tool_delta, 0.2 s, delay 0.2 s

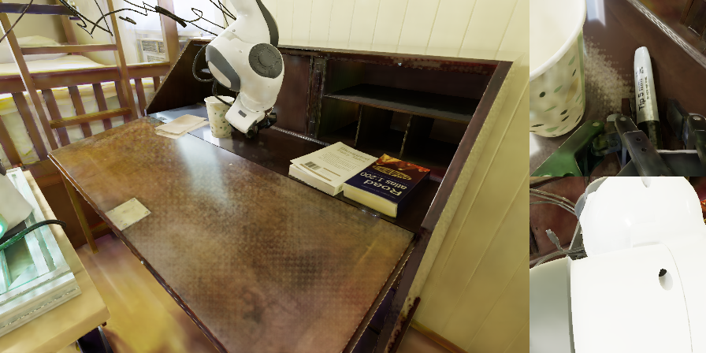R -43 294 815, -14 67 73, 98 0 19, 39. Camera 309, 0 49 87, 100 -1 0

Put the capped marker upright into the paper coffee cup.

R501499501501500501461
